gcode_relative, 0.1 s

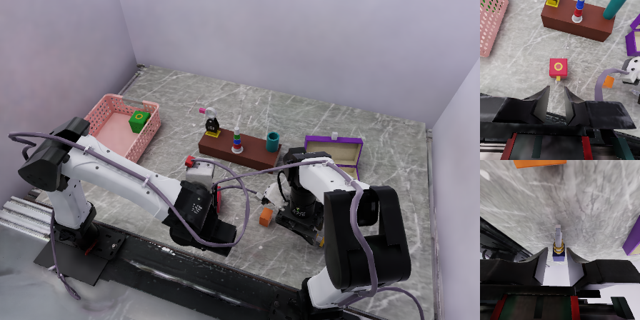R 187 -259 48, -3 -10 -99, 98 -20 -1, 42. L 142 18 113, 82 20 -54, 24 -97 0, 33. Camera -211 -204 799, 59 21 -78, 33 -95 -1

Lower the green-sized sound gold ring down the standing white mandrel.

T1 G91 G1 X-0.2 Y-0.2 Z-3.3 A0.0 B0.0 C0.0 S41.2
T2 G91 G1 X0.0 Y0.0 Z0.0 A0.0 B0.0 C0.0 S33.6
